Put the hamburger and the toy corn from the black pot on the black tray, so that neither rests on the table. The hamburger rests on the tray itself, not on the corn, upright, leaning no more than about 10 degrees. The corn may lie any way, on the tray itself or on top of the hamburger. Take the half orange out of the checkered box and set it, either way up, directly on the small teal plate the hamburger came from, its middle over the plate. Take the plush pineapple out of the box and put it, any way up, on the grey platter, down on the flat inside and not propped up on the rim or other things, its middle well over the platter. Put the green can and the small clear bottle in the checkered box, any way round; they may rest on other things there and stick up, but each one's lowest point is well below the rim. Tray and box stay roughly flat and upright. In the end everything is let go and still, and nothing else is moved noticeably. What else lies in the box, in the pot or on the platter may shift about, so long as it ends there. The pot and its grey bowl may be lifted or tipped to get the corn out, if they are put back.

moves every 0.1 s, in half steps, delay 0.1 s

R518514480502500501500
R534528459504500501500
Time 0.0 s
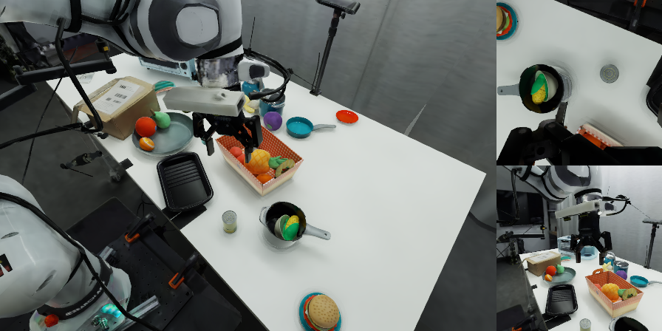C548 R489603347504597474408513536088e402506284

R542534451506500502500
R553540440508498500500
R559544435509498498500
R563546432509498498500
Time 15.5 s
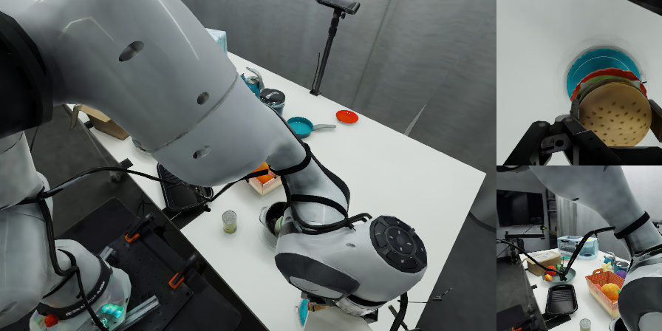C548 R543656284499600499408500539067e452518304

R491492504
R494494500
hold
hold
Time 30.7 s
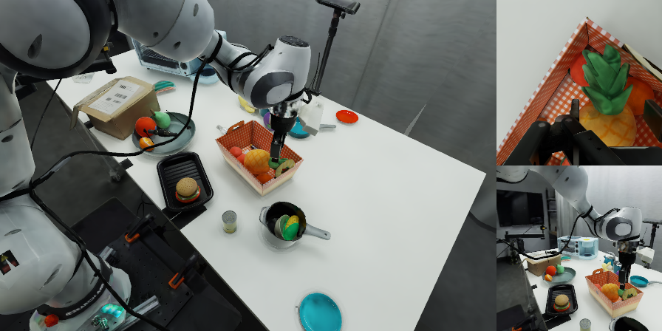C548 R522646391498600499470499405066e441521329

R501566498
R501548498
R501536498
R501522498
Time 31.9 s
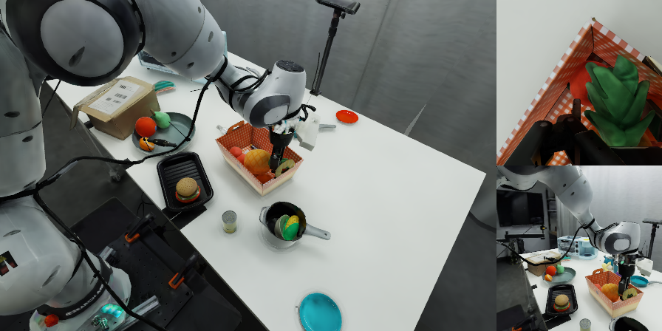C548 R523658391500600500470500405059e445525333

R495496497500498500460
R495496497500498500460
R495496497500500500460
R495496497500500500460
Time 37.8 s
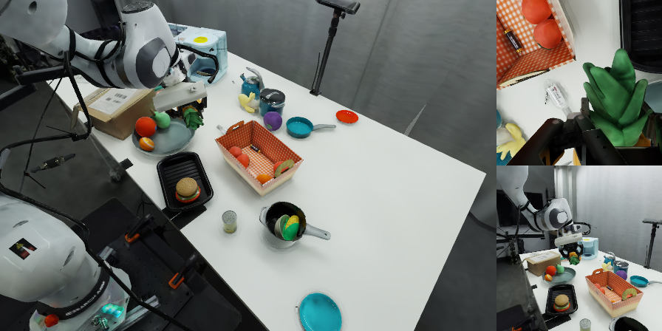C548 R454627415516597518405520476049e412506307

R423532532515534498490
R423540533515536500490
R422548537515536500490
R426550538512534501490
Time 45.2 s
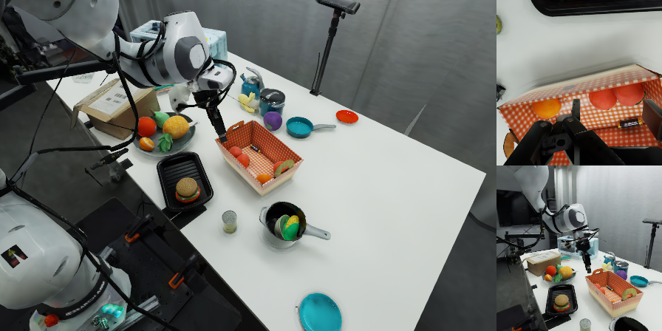C548 R481635401520597486469520593065e422510318

R583522474490532516500
R583524476490532516500
R583524476490532516500
R583526476490532516500
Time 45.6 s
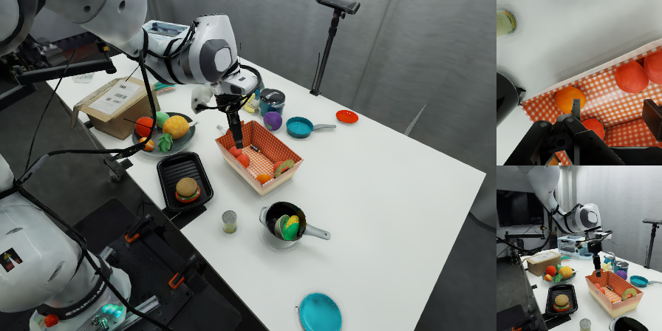C548 R492636396514597481483521596065e426511321

R578526479490530516500
R556524490493524513500
R547522496494520513500
R536522497494518513500
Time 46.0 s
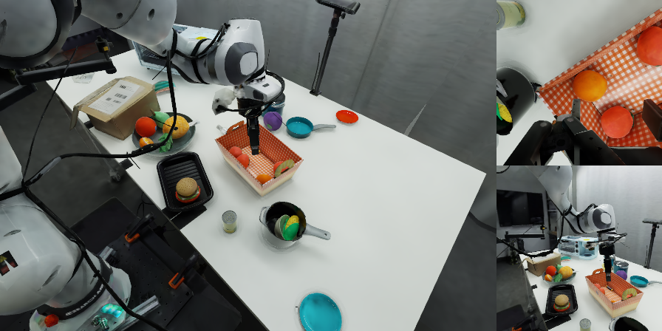C548 R506638390507597476497524597065e433515325

R532518498494518513500
R530518497495516511500
R525518500495514511500
R518518501496514509500
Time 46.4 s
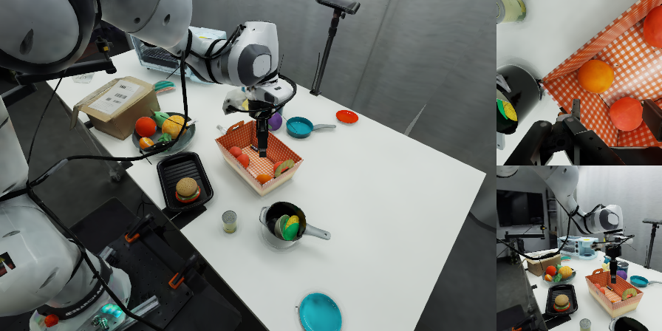C548 R512638388504597474504525597065e437517327

R514516502497512510500
R512516501497512510500
R510514501497510512500
R510514501497510512500
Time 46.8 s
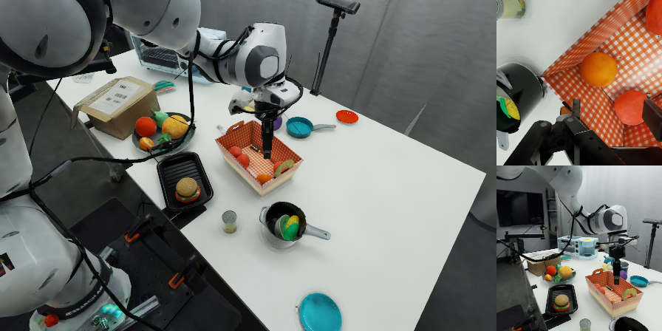C548 R515639387502596474508526596065e439519328

R505514503497508510500
R500514506497506510500
R496514507497504510500
R492514508497504510500
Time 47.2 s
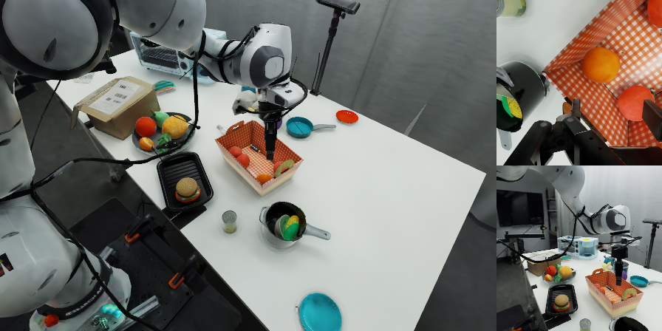C548 R517639386501596473510527596065e440520329

R492512508500504508500
R492512508500504508500
R494510507498502508500
R497508505
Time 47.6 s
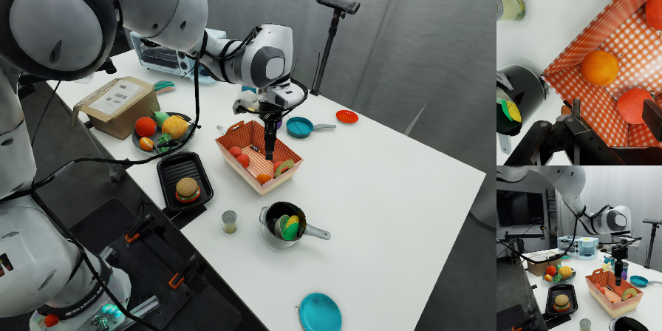C548 R516640387499596473511527596065e441521329

R499506504
R499502504
hold
hold
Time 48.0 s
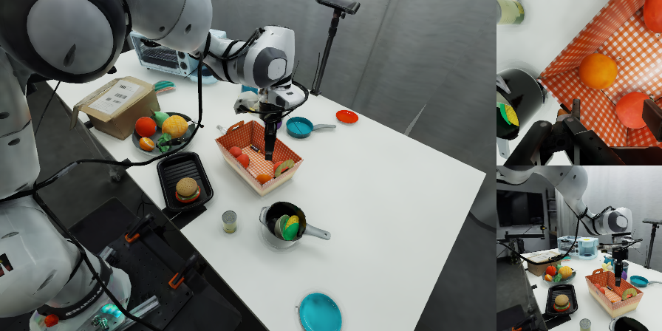C548 R516641388497596472511529595065e442522331

R499496498
R499498498
R499498498
hold
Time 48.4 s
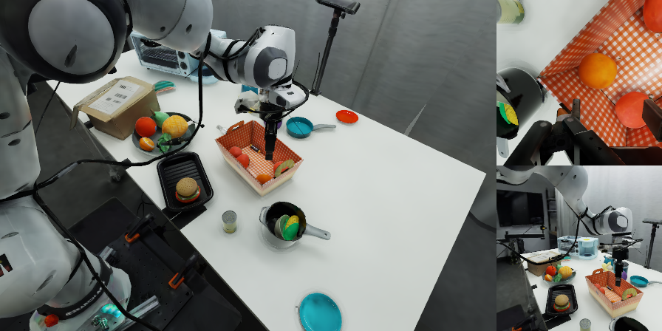C548 R516641388496596472510528595065e442522331

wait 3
R490526489
R483552479
R483554479
R485570477
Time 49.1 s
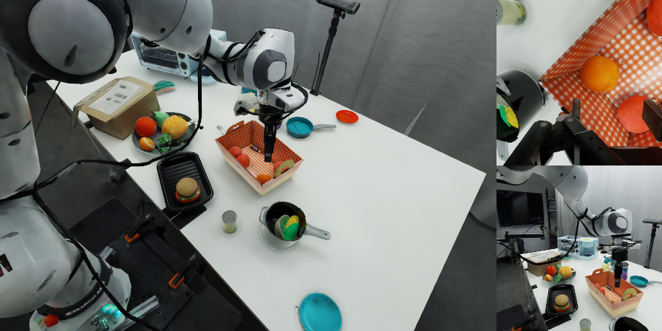C548 R515644386496596471509529595065e443522331

R489576479503502497500
R493582478503502495500
R498586477
R501580480
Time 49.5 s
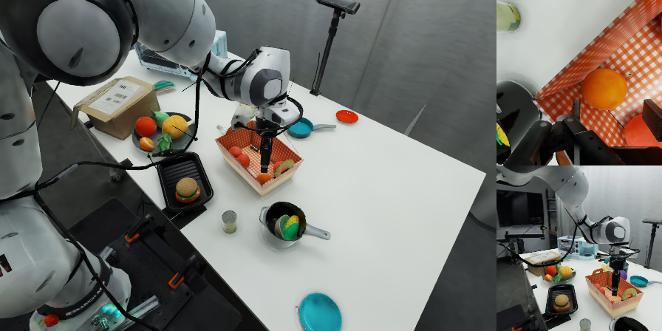C548 R513653383495596472509529595065e444523332

R505574483
R507562489502502494500
R508556494500502494500
R507546498500502494500
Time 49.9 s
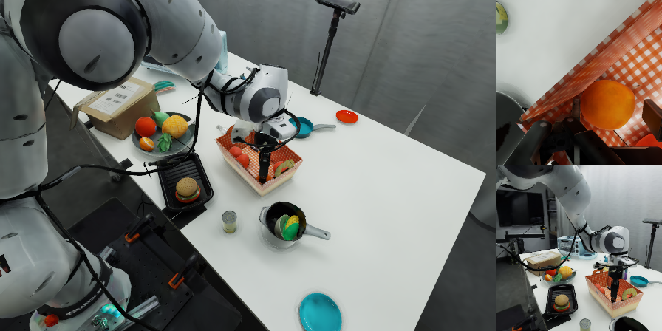C548 R512662381495596472509528596065e446526333

R509538498500502494500
R508528500500502494500
R510520501500502494500
R510514501500502492500
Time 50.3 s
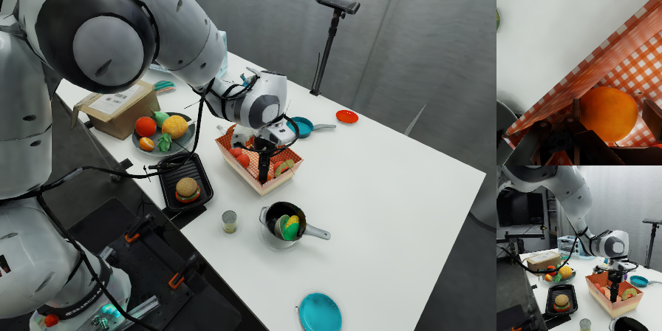C548 R511667381494596472508528596065e448528335

R512512501500504492500
R510512501500504492500
R510512501500502494500
R509510498500502494460
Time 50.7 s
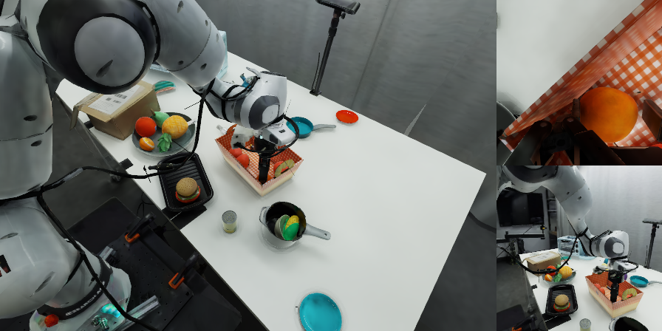C548 R512667381495596473509528596065e448528335

R507508498499500496460
R502504499499500496460
R500502500499500498460
R498500499500500500460
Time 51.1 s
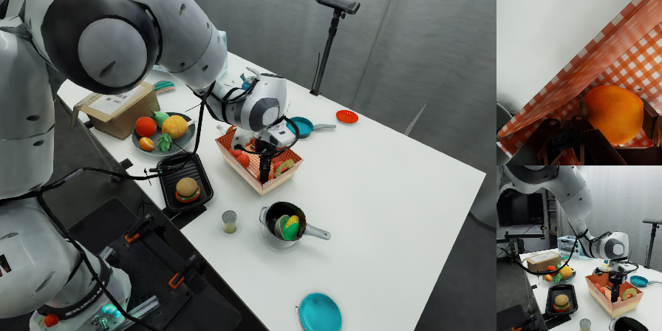C548 R513668381497596473511528596053e448529336

R498498499500500500460
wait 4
R500470506
R500442515
R501404521
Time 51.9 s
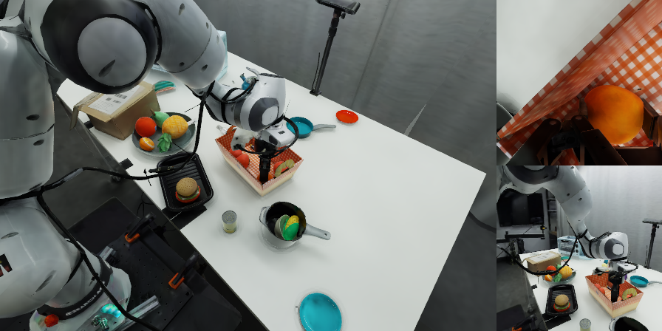C548 R513668382497596473511527596052e447528335

R500374525
R498354522
R495348519
R493390511
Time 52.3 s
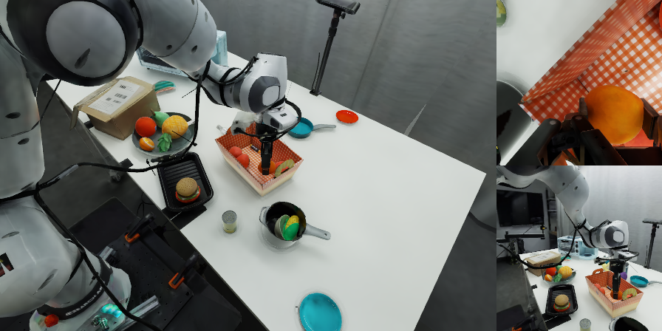C548 R514653385499596473511527596052e443524332

R490432506498500506490
R489470501498500508490
R490492499498498508490
R492496500498498508490
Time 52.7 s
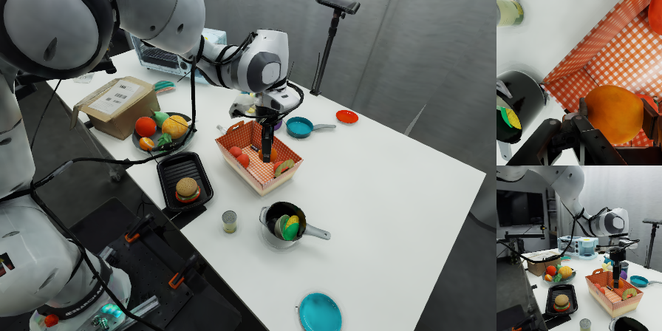C548 R514642386500596473512527596052e440520329

R491496502500498508490
R493496504500498506490
R497496505
R500496506
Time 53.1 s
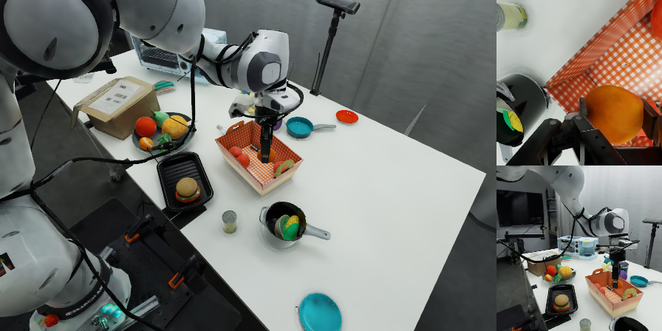C548 R513642385498596472511528595052e440520329

R501498504
hold
hold
hold
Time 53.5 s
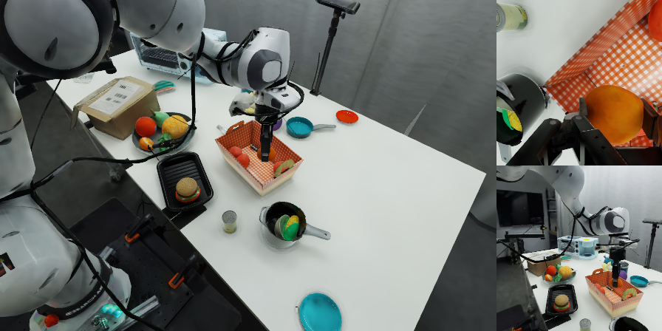C548 R513642386497596473510528596052e440520329

hold
hold
hold
hold
hold
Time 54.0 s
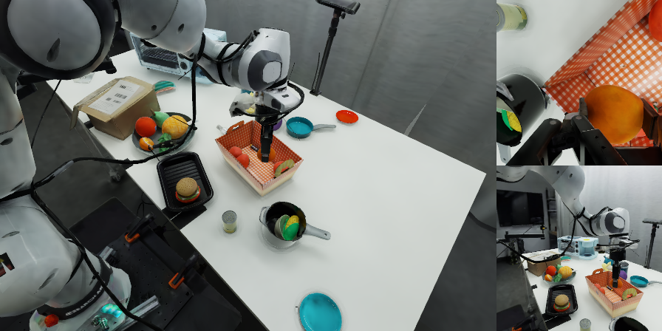C548 R513642386497596472510528596052e440520329

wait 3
R504466485502500501490
R510432472504500499490
R515422444506500500490
R517422422508500500490
